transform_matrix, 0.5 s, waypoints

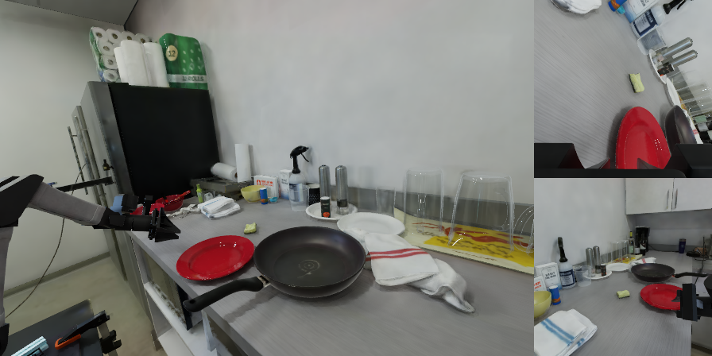R 461 141 75, 90 -26 -36, 14 -61 78, 32. Camera 216 -648 406, 66 72 -21, 71 -69 -11
matrix: 0.421 0.136 0.897 0.461 0.751 -0.606 -0.260 0.141 0.508 0.783 -0.358 0.075; gripper: 0.032

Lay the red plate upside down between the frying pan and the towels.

matrix: 0.385 0.145 0.911 0.465 0.845 -0.452 -0.285 0.132 0.371 0.880 -0.297 0.036
